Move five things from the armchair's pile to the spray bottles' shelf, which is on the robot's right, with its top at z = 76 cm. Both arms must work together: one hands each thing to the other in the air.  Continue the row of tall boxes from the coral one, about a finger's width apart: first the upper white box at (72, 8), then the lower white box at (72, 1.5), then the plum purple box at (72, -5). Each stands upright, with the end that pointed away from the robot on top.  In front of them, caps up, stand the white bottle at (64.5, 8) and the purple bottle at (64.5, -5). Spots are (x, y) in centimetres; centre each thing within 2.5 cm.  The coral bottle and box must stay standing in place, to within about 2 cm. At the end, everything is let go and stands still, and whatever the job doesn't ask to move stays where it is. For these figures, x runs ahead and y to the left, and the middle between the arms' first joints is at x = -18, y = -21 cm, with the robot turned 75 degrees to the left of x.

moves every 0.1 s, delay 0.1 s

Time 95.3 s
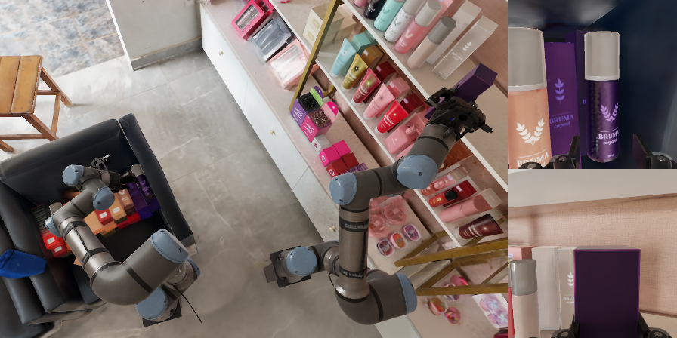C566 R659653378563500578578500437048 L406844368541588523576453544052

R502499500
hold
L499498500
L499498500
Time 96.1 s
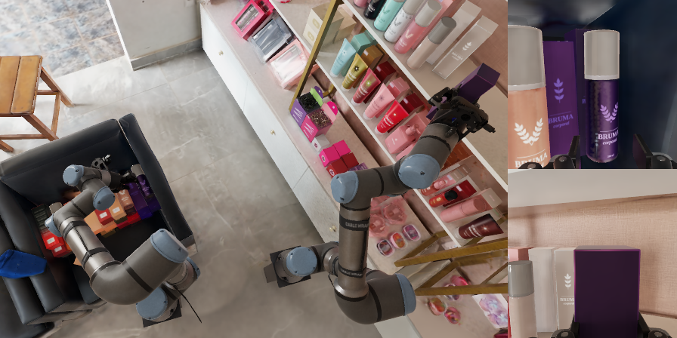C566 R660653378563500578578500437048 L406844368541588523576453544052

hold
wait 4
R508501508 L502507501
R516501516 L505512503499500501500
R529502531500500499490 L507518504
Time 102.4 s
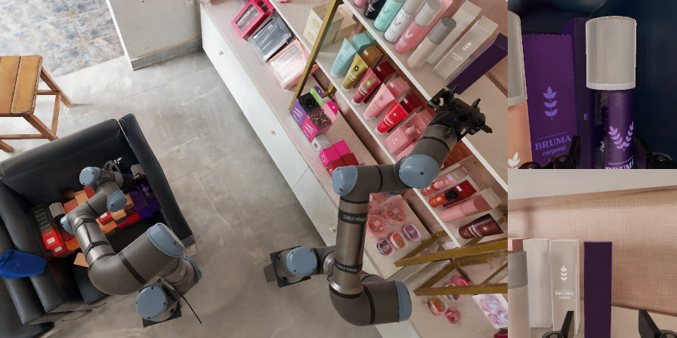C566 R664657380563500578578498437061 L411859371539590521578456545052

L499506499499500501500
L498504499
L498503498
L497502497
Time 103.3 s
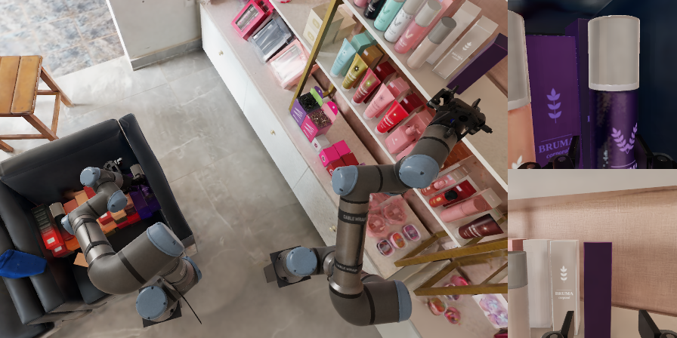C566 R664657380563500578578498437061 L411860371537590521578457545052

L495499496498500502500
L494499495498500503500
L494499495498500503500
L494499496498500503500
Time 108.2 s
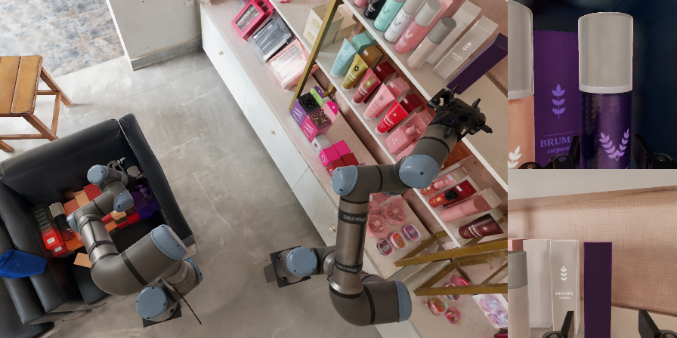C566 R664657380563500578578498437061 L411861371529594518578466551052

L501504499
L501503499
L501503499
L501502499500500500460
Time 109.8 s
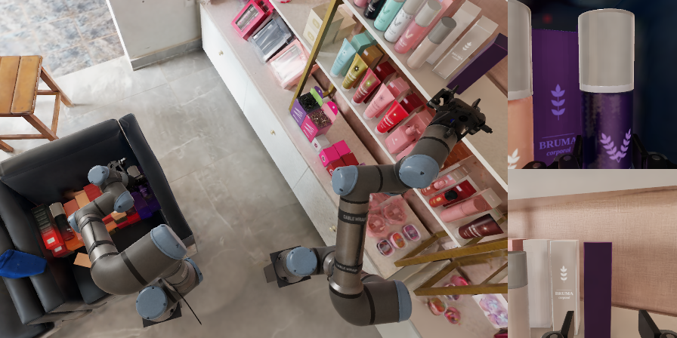C566 R664657380563500578578498437061 L411862371529594519578465551046

R457519512500488500500 L493453496
R439527517500483500500 L489435496
R424534521500478500500 L487417494
R413539524500475500500 L486405493
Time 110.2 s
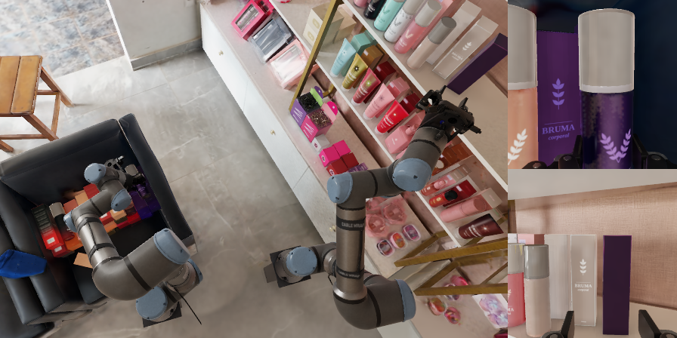C566 R655661382556500583583498444061 L410853370529594518578465552046

R407542525500473500500 L495397499506502501490
R403544526500472500500 L504393505510504502490
R401545526500471500500 L523399517518508502490
R400545526500471500500 L538407527524511503490
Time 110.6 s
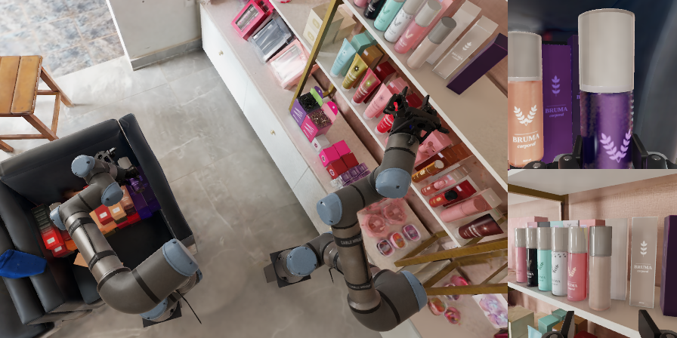C566 R633671388537500593593498463061 L409831370529593521579464549046

R400545526500471501500 L552416536529513503490
R400545525500471501500 L560423542532514504490
R399545525500471501500 L564427545534515504490
R399545525500471500500 L567430546535515504490
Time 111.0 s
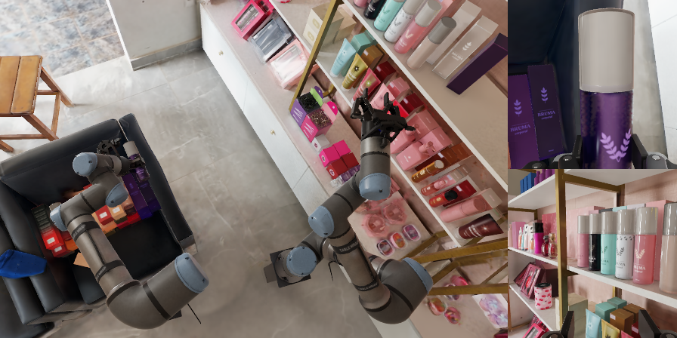C566 R609682395513500599599498487061 L419810378530588538584457533046

R399545525500471500516 L569431546535516504490
R399546525500471500516 L569432546536516504490
R398546525500471500516 L570432546536516504490
R399546525500471500516 L570432545536516504490
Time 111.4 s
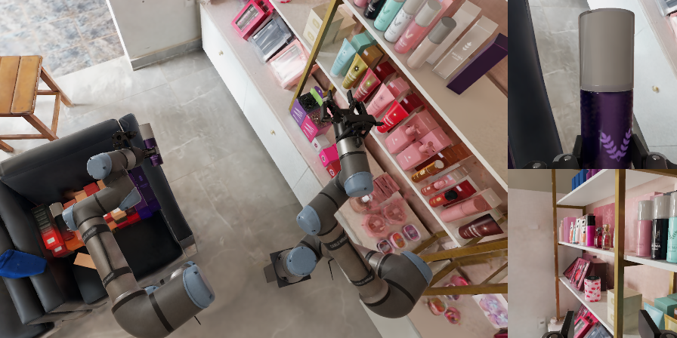C566 R585692400489500599599499511064 L435795390533575558589454509046

R399546525500471500509 L570432545535516504490
R400546525500471500500 L570432545535516504490
R400546525500471500500 L570433545535516504490
R400547525499471500500 L570432545535516504490
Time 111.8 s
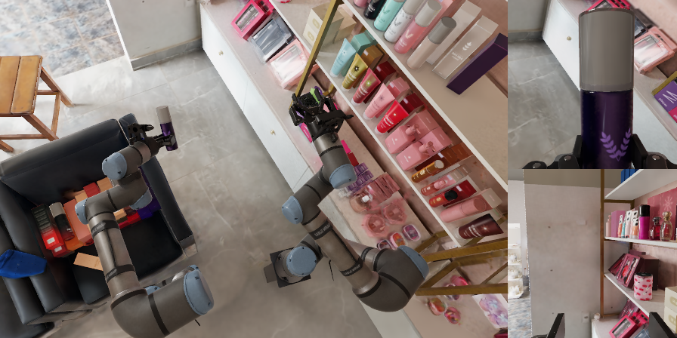C566 R563702406468500595595499532077 L449781400538559571590458487046

R401547525499471500500 L570431544535516504490
R401547525499471500500 L571431544535516504490
R402546524500472501500 L571432544535516503490
R404545524500472501500 L571432544535516503490
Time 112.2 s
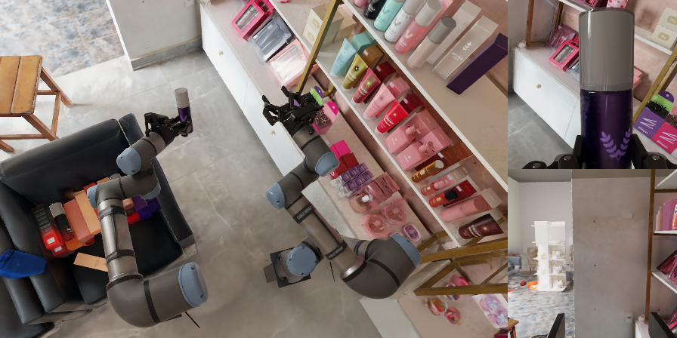C566 R536714412444500583583499556077 L468763413547536580588470462046

R415539520500475501500 L569433543535516503490
R426534518500478500500 L568434542535515503490
R449524512500485500500 L560442536531513503490
R468515508500490500500 L553450531527512503490
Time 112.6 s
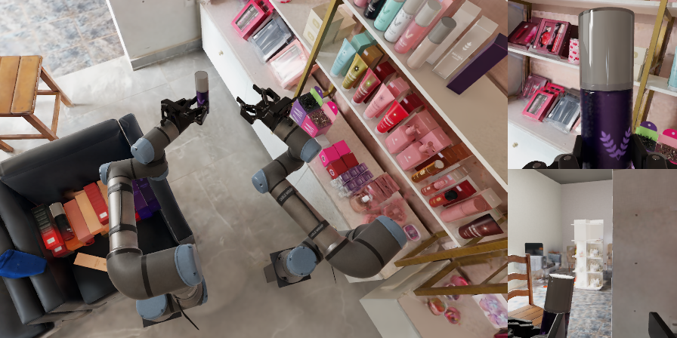C566 R517723417429500570570500571077 L482750423556517581583484446046

R482508505500495500500 L537464521519508502490
R491504503 L524477513512505502490
R496502501 L513486507507503501490
R498500501 L507492503504502501490
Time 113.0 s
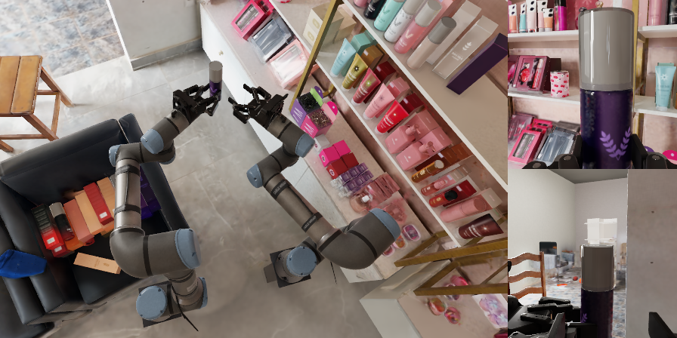C566 R509727419423500564564500577077 L494739430563502578578498437046

L503494501
L502495500
L501496499
L500498499
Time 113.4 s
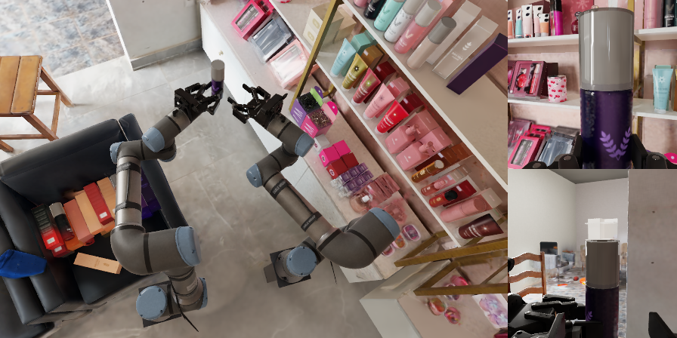C566 R508727419423500564564500577077 L495737431564500577577500436046

hold
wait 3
R491500508
R481500516
R466500529500500501494
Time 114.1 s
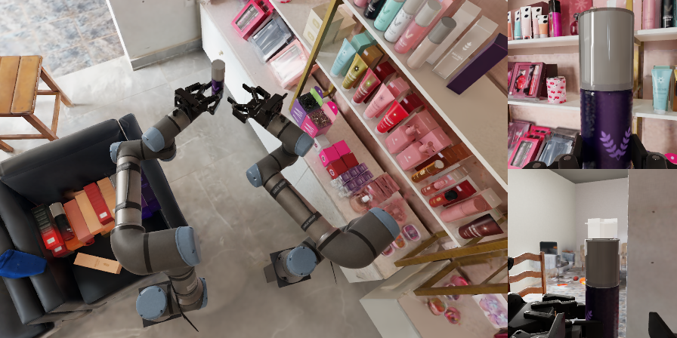C566 R508727419423500564564500577077 L495737431564500577577501436046

R453501540500500501494
R450501543500500501494
R451501542
R463501531500500500460
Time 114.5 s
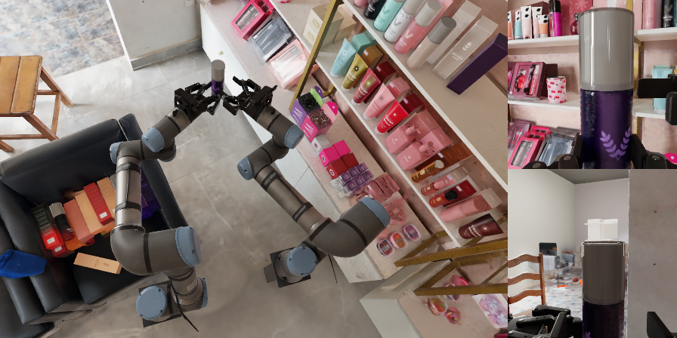C566 R498727427423500564564500577072 L495737430564500577577500436046

R476501521500500500460
R486501512500500500460
R493501506500500500460
R496501503500500500460
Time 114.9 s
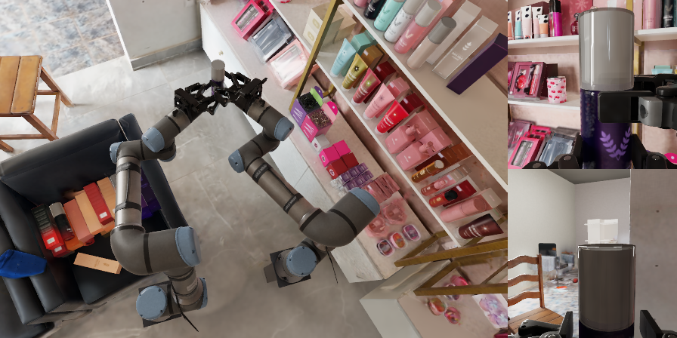C566 R491727433423500564564500577056 L495737430564500577577500436046

R498501502500500500460
R499501501500500500460
R500501501500501500460 L502499499
L502499499
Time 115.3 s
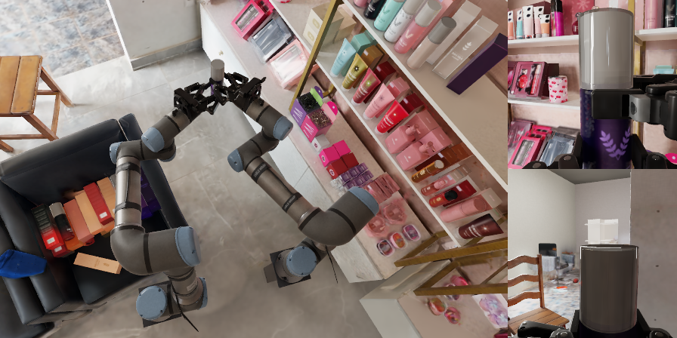C566 R491727433423500564564500577049 L495737431563500577577500437046

L502499499
L502499499
L503499499
L503499499500500500526
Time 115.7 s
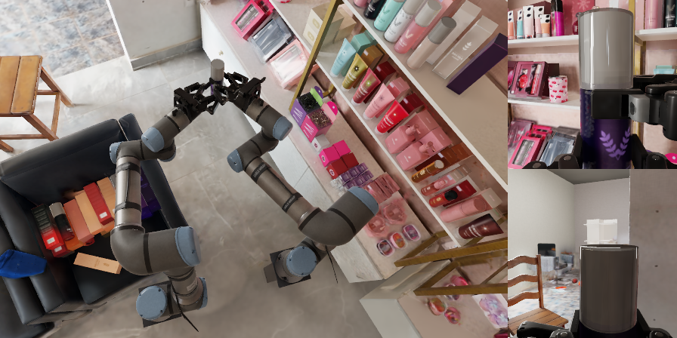C566 R491727434424500565565500576049 L494737431563500577577500437046

R501500500 L503499499500500500526
L503498499500500500526
L502498499500500500526
R509500509 L496498491500501500525
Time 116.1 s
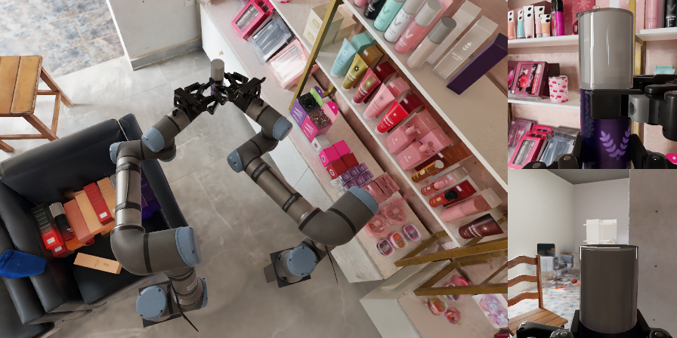C566 R491727434424500565565500576049 L495737431563500577577500437054

R517499518 L488499485500500500509
R540493521500504500490 L476500471
R559488523500508500490 L465501460
R577478508500515500490 L457501449
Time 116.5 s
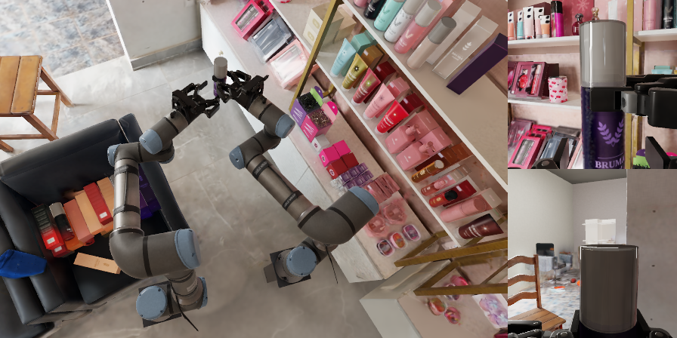C566 R495726437424500565565500576049 L492737427563500577577500437072

R588468492500520500490 L452502443
R595463478500524500490 L455502446
R599460470500526500490 L459502451
R600459465500528500490 L471502465
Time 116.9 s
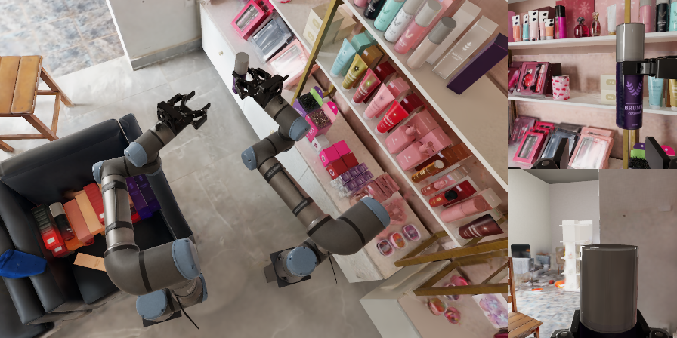C566 R511721438433500574574500567049 L483737416563500577577500437072

R601458462500528500490 L481501477
R601458461500528500490 L490501487
R601458461500528500490 L495501494
R601458460500528500490 L498501497
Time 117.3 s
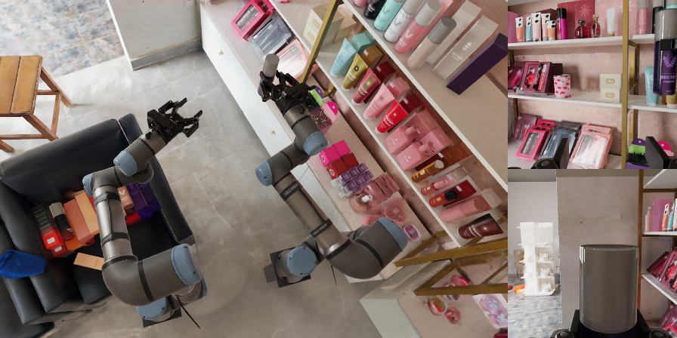C566 R535711430452500588588500548049 L476737408563500577577500437072

R601458460500528500490
R601458460500529500490
R601458460500529500490
R601456460500529500490
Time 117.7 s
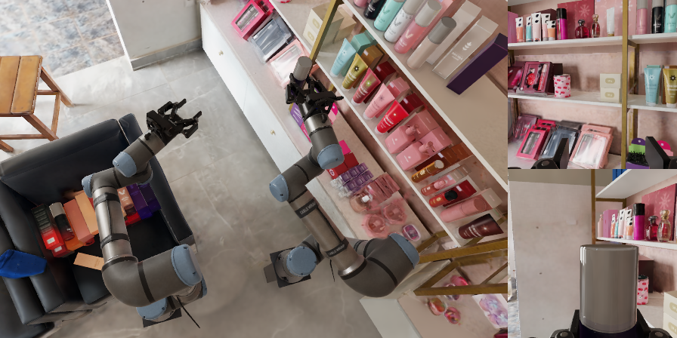C566 R562699420476500597597500524049 L476737407563500577577500437072

R602456459500528500490
R601456459500528500490
R601456459500528500490
R601456459500528500490
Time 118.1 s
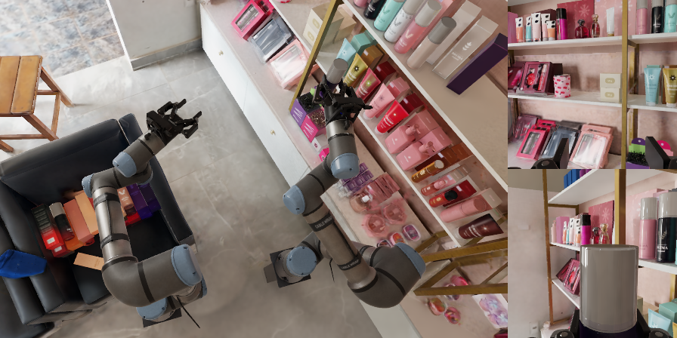C566 R583690413497500600600500503049 L476737407563500577577500437072

R601457459500528500490
R601457458500529500490
R601457458501529500490
R601456458501529500490
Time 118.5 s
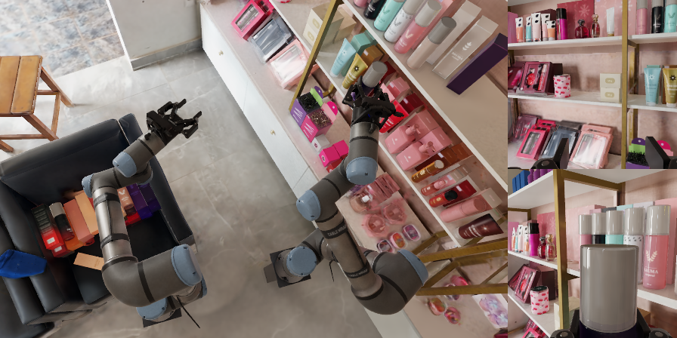C566 R611678402524500597597499476049 L476737407563500577577500437072

R601456458501529500490
R599457459500528500490
R597458459500528500490
R585463464500524500490
